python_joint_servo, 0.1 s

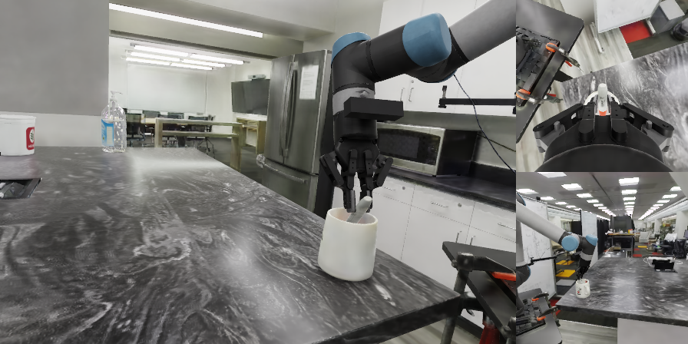R joints -210 -85 119 -105 -77 -146, 424 -23 137, -16 35 -92, 91 41 0, 19. Camera 464 529 283, 24 -95 -20, -96 -27 8
arm.servo_j([-3.657, -1.487, 2.073, -1.835, -1.347, -2.545])
arm.gripper.move(0.019)

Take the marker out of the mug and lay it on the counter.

arm.servo_j([-3.608, -1.600, 1.968, -1.664, -1.356, -2.490])
arm.gripper.move(0.000)
